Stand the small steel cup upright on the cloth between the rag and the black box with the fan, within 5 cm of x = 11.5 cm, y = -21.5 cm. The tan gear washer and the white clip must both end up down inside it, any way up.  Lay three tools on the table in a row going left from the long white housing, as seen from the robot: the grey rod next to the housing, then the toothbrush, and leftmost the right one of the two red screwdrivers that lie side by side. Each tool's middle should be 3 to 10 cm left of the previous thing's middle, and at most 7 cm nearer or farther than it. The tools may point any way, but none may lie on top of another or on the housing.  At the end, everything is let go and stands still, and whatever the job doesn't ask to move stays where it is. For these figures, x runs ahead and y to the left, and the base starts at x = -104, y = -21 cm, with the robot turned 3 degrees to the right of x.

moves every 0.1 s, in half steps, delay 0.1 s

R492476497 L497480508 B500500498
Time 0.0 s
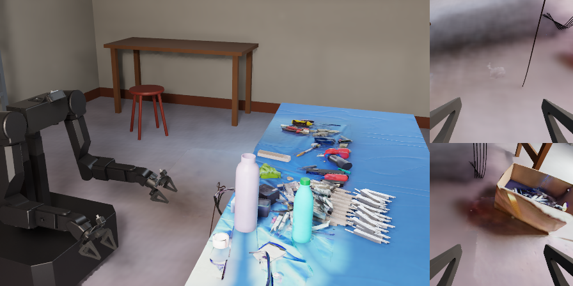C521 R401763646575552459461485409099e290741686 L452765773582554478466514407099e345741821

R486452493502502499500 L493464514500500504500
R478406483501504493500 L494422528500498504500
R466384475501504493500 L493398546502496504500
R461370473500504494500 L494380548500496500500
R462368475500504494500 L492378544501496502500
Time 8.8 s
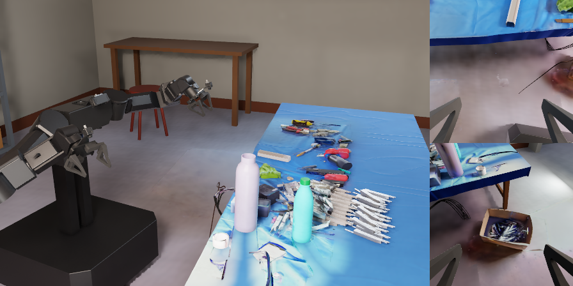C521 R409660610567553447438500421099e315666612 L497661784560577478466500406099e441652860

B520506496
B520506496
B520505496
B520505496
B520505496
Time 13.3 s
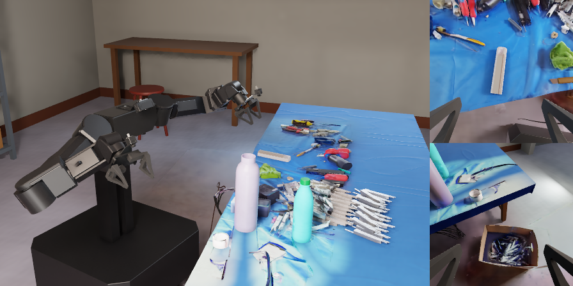C521 R448660588562553441431500427099e354666598 L551661753558577472457500410099e502652834

B520505496
B520505496
B520506496
B520506496
B520506496
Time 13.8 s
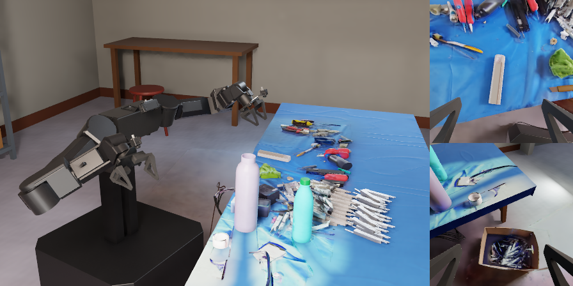C521 R452660585561553441431500428099e359666597 L557661750558577472456500410099e509652830

B520506495
B520506495
B520506496
B520506496
B515505497
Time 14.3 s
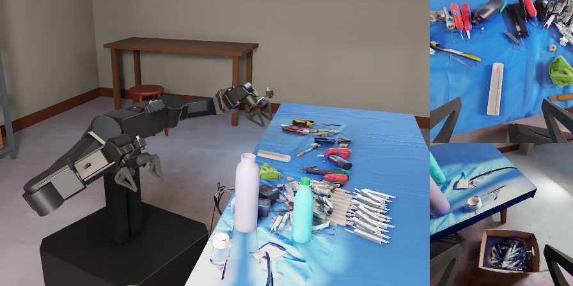C521 R456660583560553440430500429099e363666595 L563661746557577471455500410099e515652827

B510503498
B506502499
hold
hold
hold
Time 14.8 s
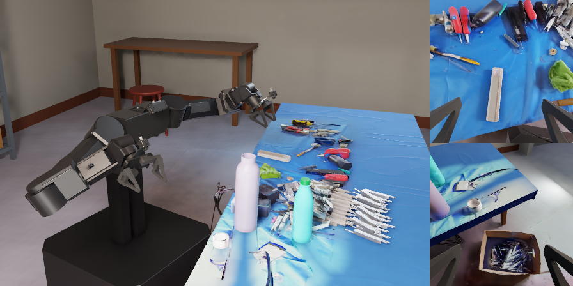C521 R458660581560553440429500429099e365667594 L566661744557577471455500411099e519652825

hold
R518510495504494502500
R535520491507490507500
R552530481511488509494
R565536478512486511494e541498486
R562538477514490510500e539490486
R557532473509490513500
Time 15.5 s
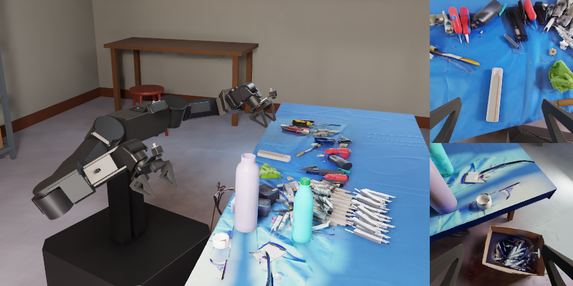C521 R468665580562561451438499421093e372668592 L566661744557577471455500411099e519652825

R563536476511486512500
R566544476513488513500
R565542475512490511492
R565538475511488512492e553488488
R562538477512488514496e551482489
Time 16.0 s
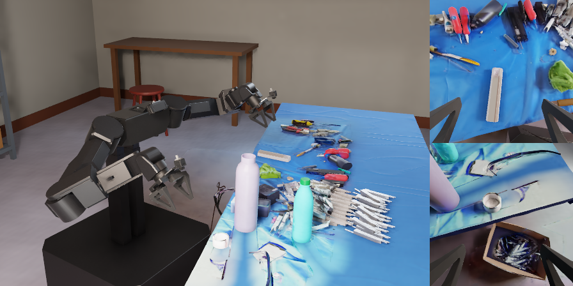C521 R483674576561570464449499414088e383669590 L566661744557577471455500411099e519652825

R554532473507490514500
R553532478508492512500
R547534484508492512500
R537526487506494508500
R527516486506496505500e524480496
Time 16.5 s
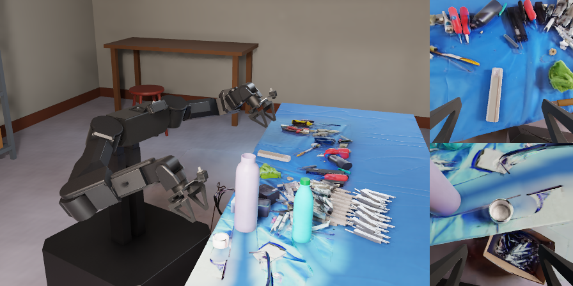C521 R496680572557578473459499409085e394667588 L566661744557577471455500411099e519652825

R522514490503496505494e519474496
R517510486499498506494
R514510488501500504500
R518514495503498505500
R520510498
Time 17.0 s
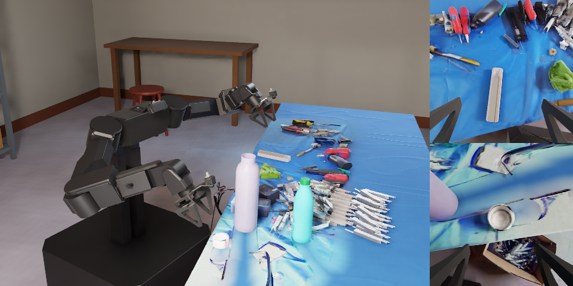C521 R500683570555580477462499408079e398664587 L566661744557577471455500411099e519652825

R518508495502498503500e516482499
R512510497e511478498
R505504494
R501502494
R499504496
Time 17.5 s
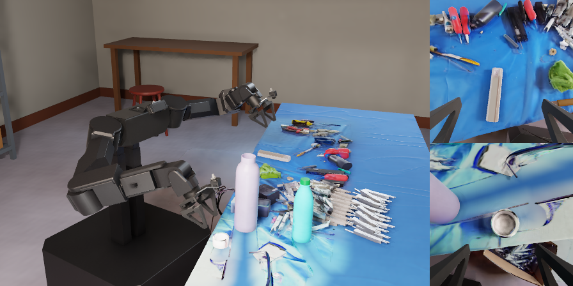C521 R503684570554581479464499407079e401661587 L566661744557577471455500411099e519652825

R501502497
hold
hold
hold
R511518495
R520536491
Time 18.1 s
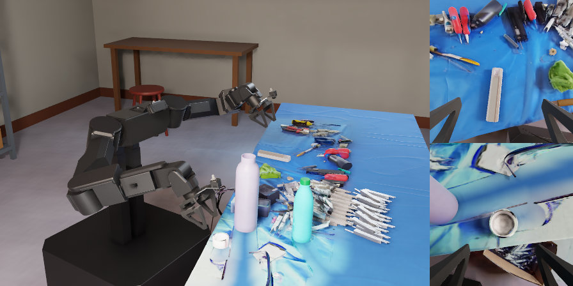C521 R503684569554581478463500407079e401661587 L566661744557577471455500411099e519652825

R526552492
R525556495
R517560496
R510556493
R505542497
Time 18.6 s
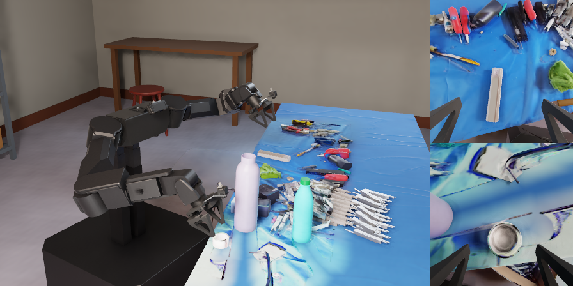C521 R509690567555581479463501407079e405663588 L566661744557577471455500411099e519652825

R506538498
R507538500
R507540500
R504542499
R504538499
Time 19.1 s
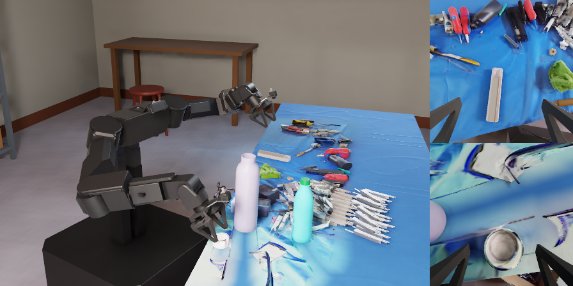C521 R511694566555581479463501407079e407664588 L566661744557577471455500411099e519652825

R506540501
R504536502
R501532504
R498526504
R498524504
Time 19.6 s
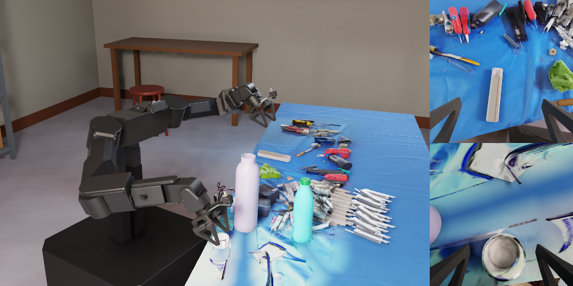C521 R512696566555581479463501407079e409665588 L566661744557577471455500411099e519652825

R498524504
R498524504
R498520504
R498510501
hold
hold
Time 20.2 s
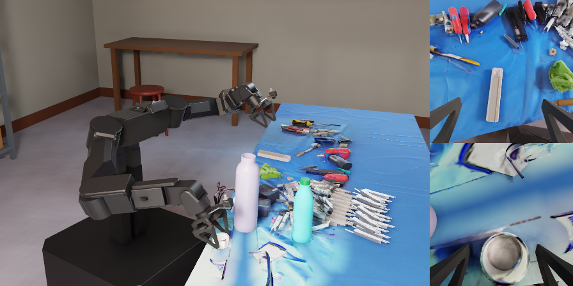C521 R512699566554582479463500407079e409666588 L566661744557577471455500411099e519652825

hold
R500502500500498500460
R500502500500498500460
R499502498500502500472
R500502500500502500489
R499500503500498500489
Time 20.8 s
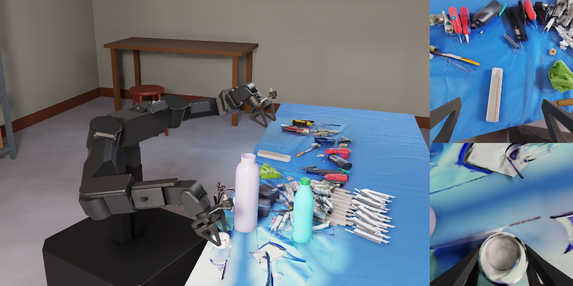C521 R512699566554582479463500407049e409666588 L566661744557577471455500411099e519652825

R499500503500498500489
R499476503
R498450501500496500490
R487416523501492497490
R476384539498490494490
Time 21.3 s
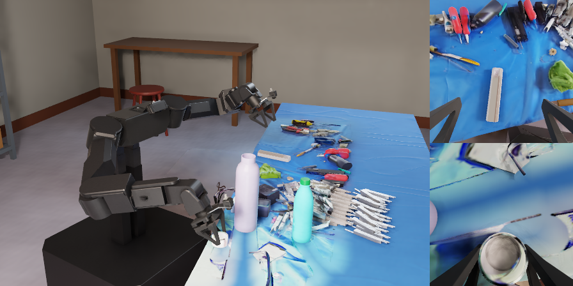C521 R511698567551584481465500406049e408666588 L566661744557577471455500411099e519652825

R465392555496488491490
R461416556495492489490
R456448564497490495490
R472462551498490497490
R477466552498492494490
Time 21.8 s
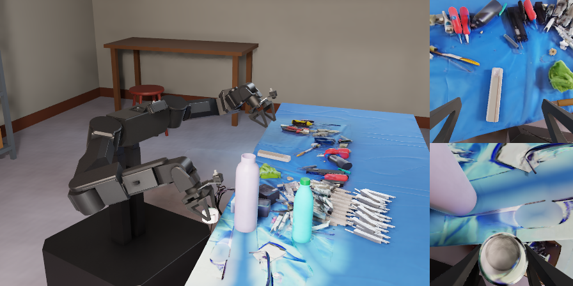C521 R503683579553583484471500404049e401661587 L566661744557577471455500411099e519652825

R476468560499494496490e474474498
R472468575498490497490e474468498
R477470552494492499490
R495466557497492495490
R503474564498492497490
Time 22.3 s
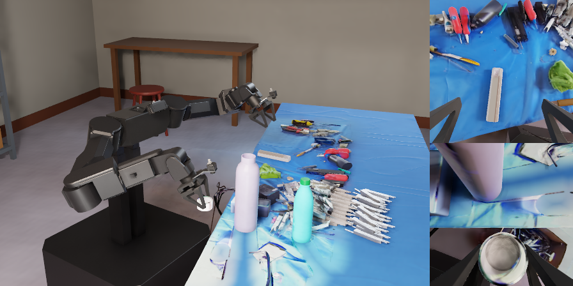C521 R499680592554583486474501403049e398658587 L566661744557577471455500411099e519652825

R508474582495488496490e523472499
R513474569497488495490e522466500
R519474567497488495490
R525480565498492497490
R534484586496488498490
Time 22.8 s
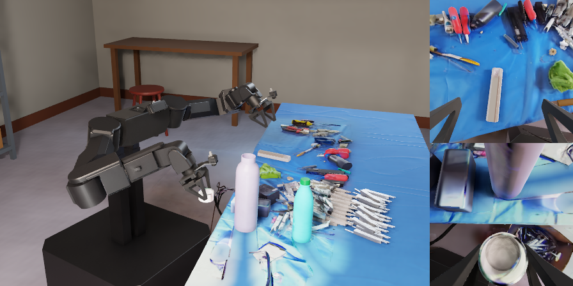C521 R500679605555583488477502403049e403655587 L566661744557577471455500411099e519652825

R526478562495490496490
R527478557497490495490e541464506
R531482556497492495490e549460508
R539482575496488498490
R532484561498490497490
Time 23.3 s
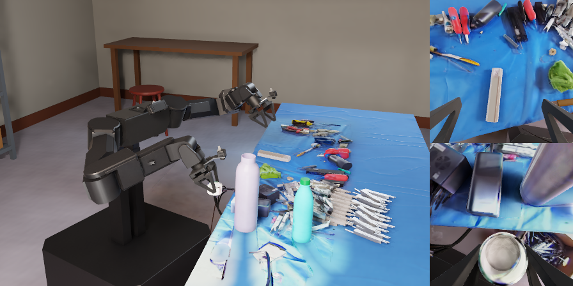C521 R508679620556583491482502402049e415651589 L566661744557577471455500411099e519652825

R531486552496492498490
R538482549495494496490e553468517
R550482565497490495490e570466525
R536482548499492498490
R537488536499496498490
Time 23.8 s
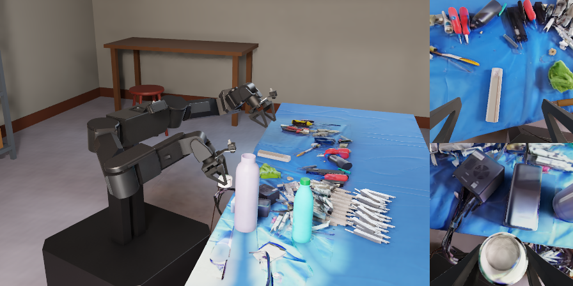C521 R517679635557582495489501401049e430649593 L566661744557577471455500411099e519652825

R543490538
R556488556498494497490
R542482544498492497490
R540482530e541472525
R547484533498498497490e546470531
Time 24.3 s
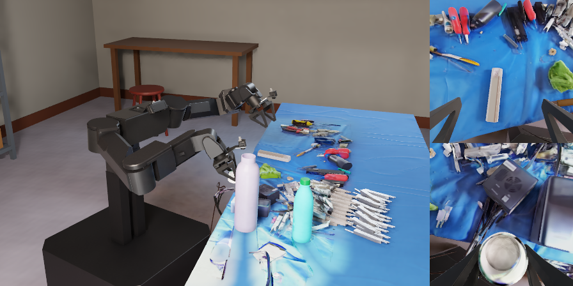C521 R526681646556583498493502400049e443648599 L566661744557577471455500411099e519652825

R555484555496494498490
R538486542
R538488534499496498490
R547486536
R557486551498496497490
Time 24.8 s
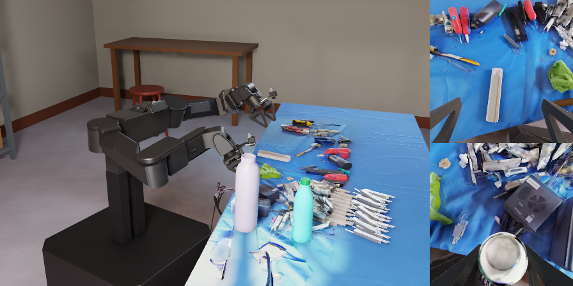C521 R535681656557582499497501400049e454646606 L566661744557577471455500411099e519652825

R539486543496494498490
R539494532
R548500530498500497490
R557508548499496498490
R539506536
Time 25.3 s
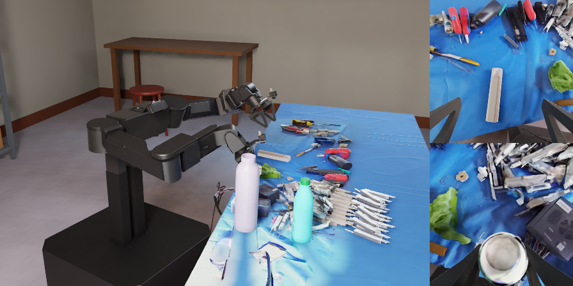C521 R546683668557582501501501400049e464647615 L566661744557577471455500411099e519652825

R525528512
R520546498
R517558500
R514546510
R513526508
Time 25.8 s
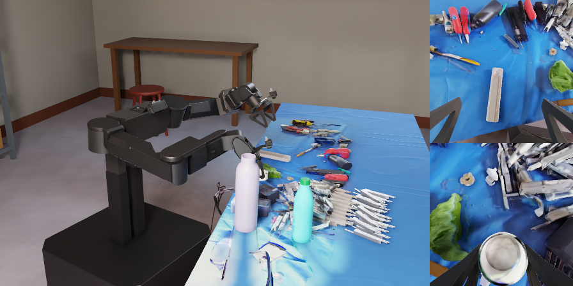C521 R552691672557582502502501400049e469652621 L566661744557577471455500411099e519652825

R510512500e503518505
R505514497e500520500
R503518501
R503512501
R506506498
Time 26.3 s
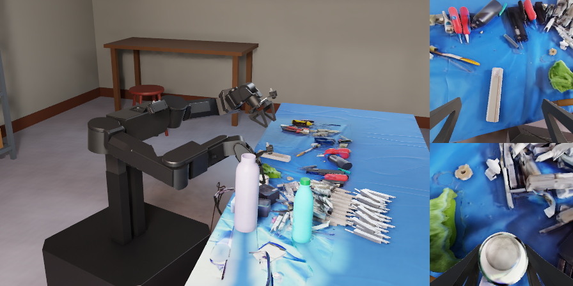C521 R553697673556583501502500400049e470656622 L566661744557577471455500411099e519652825

R504508499
R504512499
R503510501
R503504501
hold
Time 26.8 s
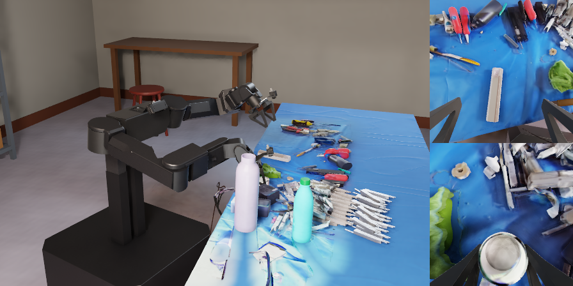C521 R553699673557582502501501400049e470658622 L566661744557577471455500411099e519652825

hold
hold
R502502499499498498519 L503508483502506503500
R502502499500498500519 L506516469505512507500
R499480498500500500515 L514528447506518513489
R498458497 L518538427507524517489e544500451
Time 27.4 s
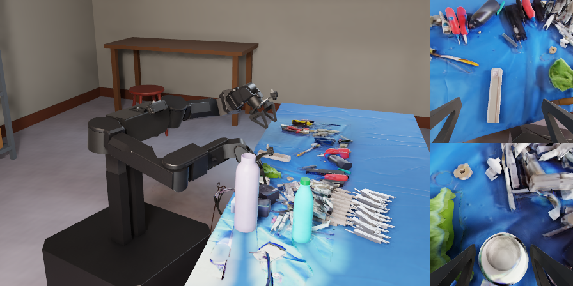C521 R554699673557582502502501400066e470658622 L566663742555579471451502413097e520652824

R502450499 L517526440505518514494e533488460
R497424495498502494500 L519514458506512508492
R488408494501504494500 L516516453506514508492
R482398498500500493500 L514528439506518513495
R488420496500498493500 L510516454504514509500e523480467
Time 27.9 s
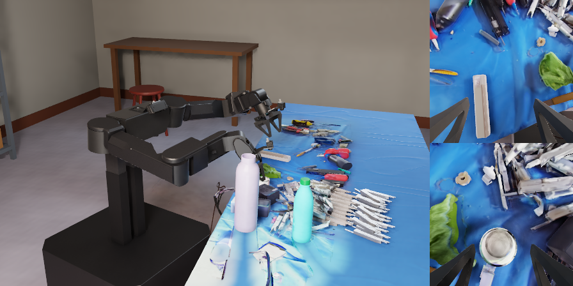C521 R552689672556583499499500400066e470652621 L569670729541586468437501422079e528652815

R471442476500500493500 L513512459506512508492e520472469
R450456462502504496500 L518510459508514504492
R437450454501504494500 L521522446508516509495
R457450473500500493500 L509522453506512508500
R454460476498498494500 L510518454506510508492e521474459
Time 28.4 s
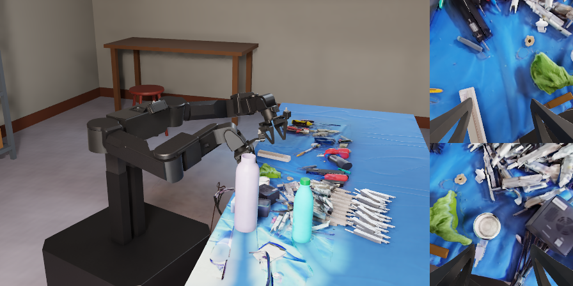C521 R544680665558582497495500400066e464647615 L572674719531590469428501431071e533650807

R444470468 L512518453508516509492e519464458
R433468452499502496500 L521518449512516506495
R451468464500502493500 L514512457506510505500
R452468472500500493500 L511518456506512505492
R441470468e443472464 L511518453509516506492e517470447
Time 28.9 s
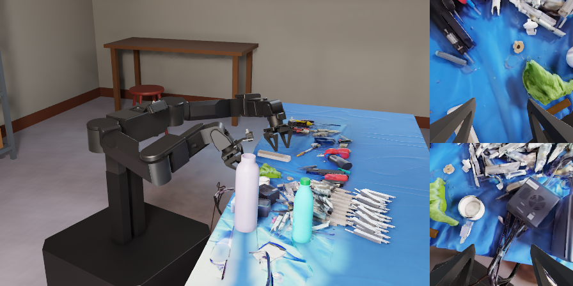C521 R532678657558581496492501400066e454645606 L574679710521594472420500440062e538646797

R431468453498502494500e428470455 L515524444511516509495e521462432
R451468461495502493500 L517510461511510502500
R451476471497500495500 L515510458507510503492
R448478470 L512516458509514503492
R445476463497502495500 L513516455508512504500e511466439
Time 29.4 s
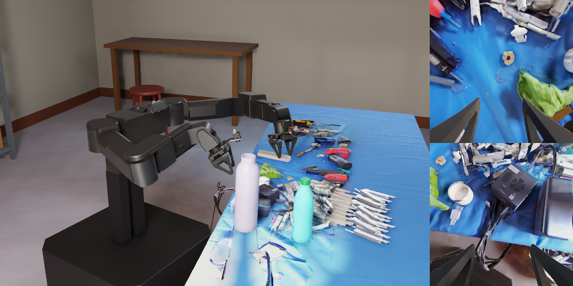C521 R520676650559581495490501401066e443642599 L577684701513596477413500451049e541641786

R456472467497502492500 L510514462508508504500e506458445
R465474485498498494500 L515502480509506499500
R470474484e461476486 L510500476504506499500
R475476485e464474491 L505506479
R476474483497502495500 L502506479504504502500e499470467
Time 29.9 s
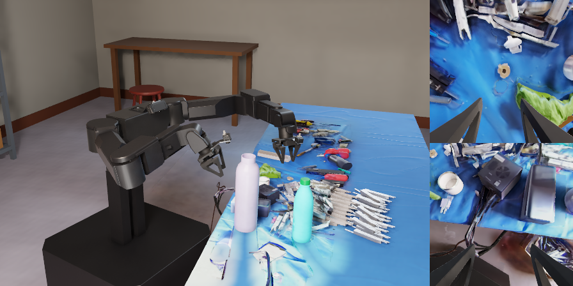C521 R512674644560580494488502401066e433642595 L579687695509598481410500457047e543637777

R479484488 L501504480504506502500e496462466
R479488490 L510496486507504495500
R478486489 L506494481
R478486489 L502502482503504501500
R483484493 L501502484e497474471
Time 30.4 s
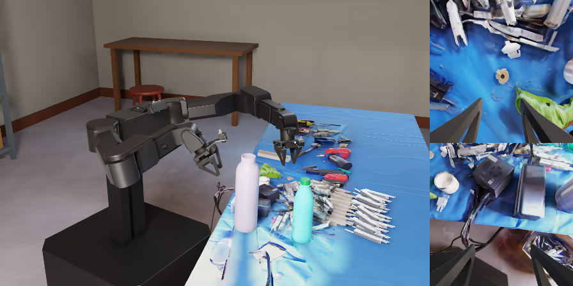C521 R509673641560579493487501401066e429640593 L579688692507598483408499460047e543632772

R488484496 L500502486e496474476
R491484497 L505492497505502494500
R492484498 L503490491
R492484498 L500492490
R492486498 L500492490
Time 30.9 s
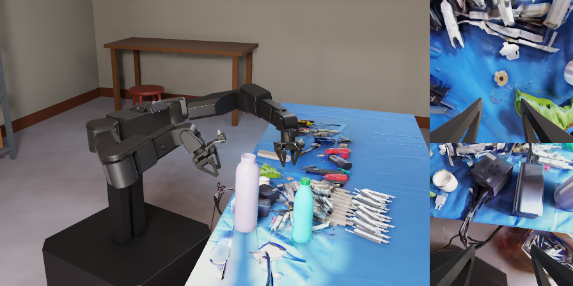C521 R508673640560580493487501401066e428640593 L579689691506599484408499461047e542630770

R492486498 L500494493
R493488497 L502498496
R496494501
R498496501
hold
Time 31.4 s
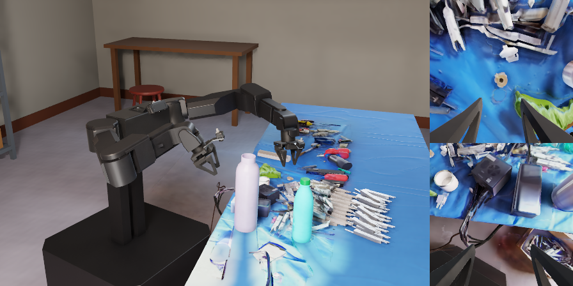C521 R507672640561579493487500401066e427639593 L579688690506599484408500461047e542629769

hold
hold
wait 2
L502518496
L506534491
L504548492499498503500
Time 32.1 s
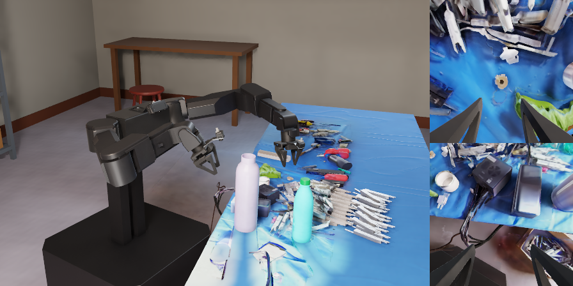C521 R507671640561579493488500401066e427639593 L580689689508598483408501462047e543629768

L499558498
L498552504e502510489
L499540503e502504489
L499524503
L501512497
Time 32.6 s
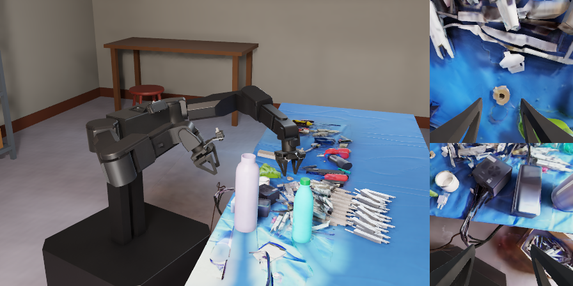C521 R507671640561579493488500401066e427639593 L580698689507598484408500461047e543632766

L500518500
L498522501
L497528502
L495532503
L495528503
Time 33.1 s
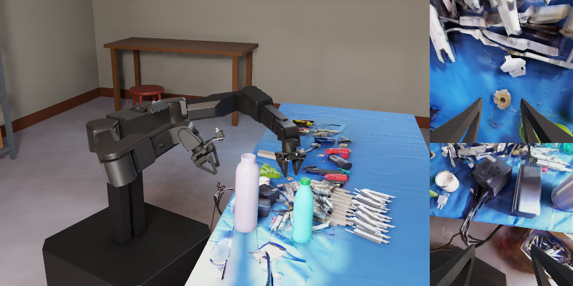C521 R507671640561579493488500401067e427639593 L581699688508598483408500461047e543632765

L495520503
L497514502e499498496
L497514502e499498496
L497510502
L498506501
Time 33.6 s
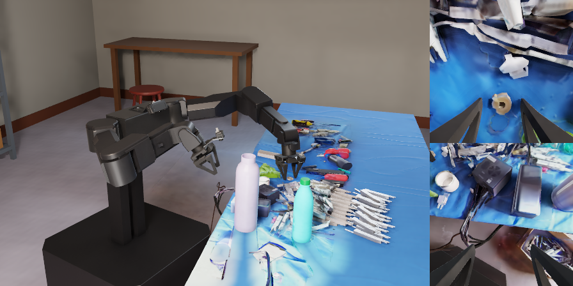C521 R507671640561579493488500401067e427639593 L581702688507598484408500461047e544633764

L497504499
L499502498
L499506498
L499510498
L498510501
L498510501
L497510502
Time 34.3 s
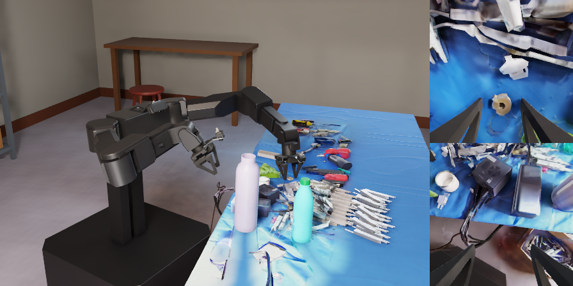C521 R507671640561579493488500401067e427639593 L581702688507598483408500461047e544633764

L498510501
L497510502
L497512502
L497510502
L497510502
L497510502501502502466
L498510501500500500466
L497510502501500502478
L495510503503502501491
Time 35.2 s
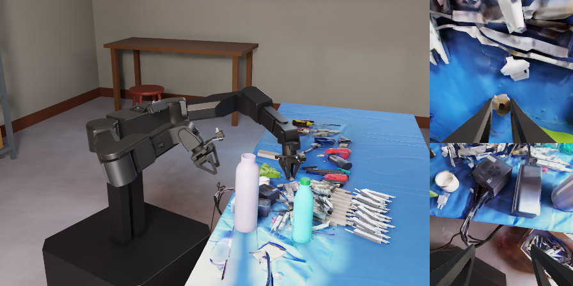C521 R507671640561579493488500401067e427639593 L581702688507598482408500461022e544633764

L498508504501500502491
L497508502501500502491
L498488504
L498468504
L498426501500506500490
L502388496498512497490
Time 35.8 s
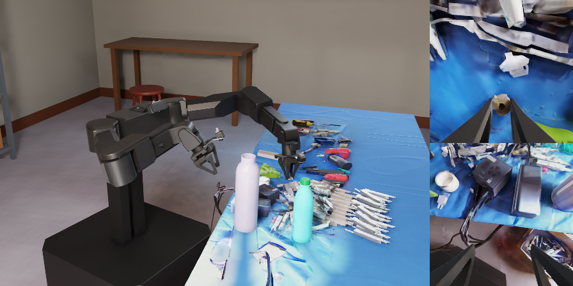C521 R507671640561579493488500401067e427639593 L580701689504599485408498462022e543632764

L479376483493514493490
L449394475490516492490
L419438474493520497490
L415464476494516499490
L427474482494512499490e487466509
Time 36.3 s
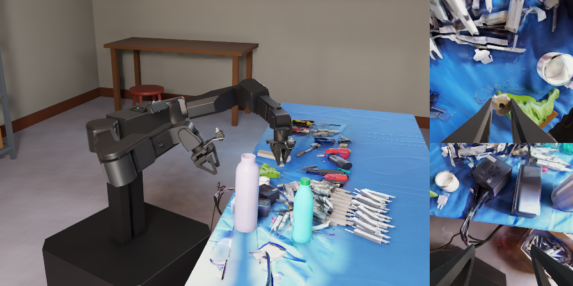C521 R507671640561579493488500401067e427639593 L569686686504599485404500473022e541623766

L434472482493514497490e485464506
L449474489497512492490
L452484487498510497490
L458488488499508498490
L466484487498506497490
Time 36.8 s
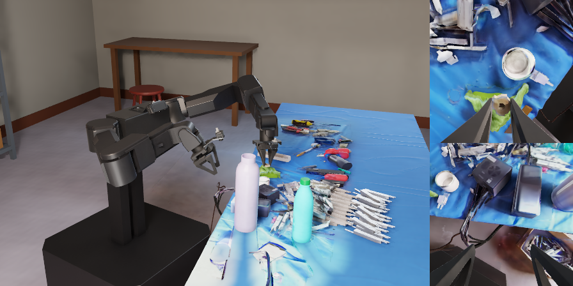C521 R507671640561579493488500401067e427639593 L555686683502599484402499481022e539620767

L479480488496506498490
L490482485495506496490e490476490
L497486482495504496490e491478487
L499488484499504496490
L497488482
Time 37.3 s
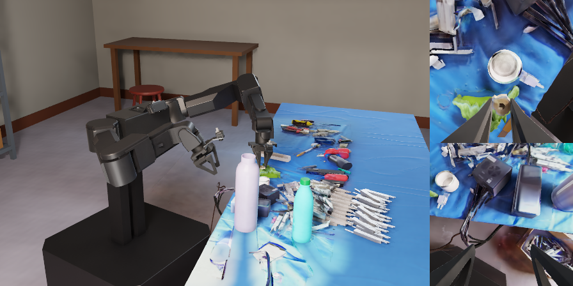C521 R507671640561579493488500401067e427639593 L551687681501599484401498484022e539618764

L500492483498502497490
L500494483
L503494486
L504494492
L507490495
